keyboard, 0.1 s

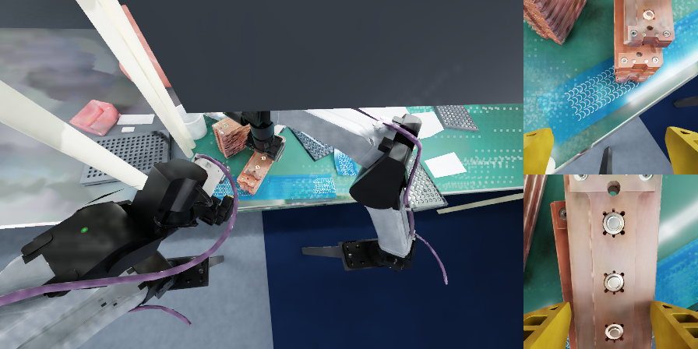R 35 438 290, 13 97 19, 87 -2 -49, 55. L -99 402 136, 28 79 55, 89 0 -46, 80. Camera 557, 4 90 43, 100 -5 0

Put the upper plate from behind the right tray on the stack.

R> a2 f1 s1 x41
